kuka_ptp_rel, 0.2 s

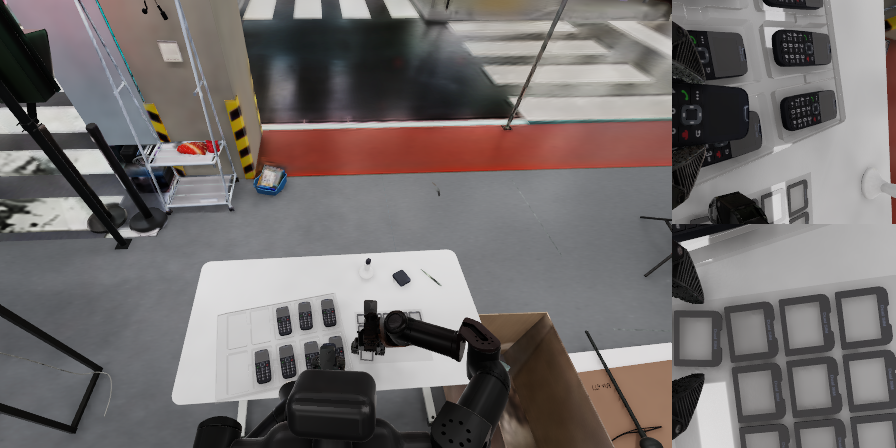R joints -66 -42 94 -97 -144 22 -69, 378 -140 8, 2 -2 -100, -11 -99 2, 62. L joints 1 20 -47 -126 52 41 72, 351 6 63, 71 -3 -70, -4 -100 1, 54. Camera -55 1 1279, 65 -2 -76, -3 -100 1

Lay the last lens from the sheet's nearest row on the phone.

R: PTP_REL {A1 0.14, A2 -0.15, A3 -0.14, A4 -0.31, A5 0.10, A6 -0.23, A7 -0.02}
R: GRIP(40.5)
L: GRIP(30.4)
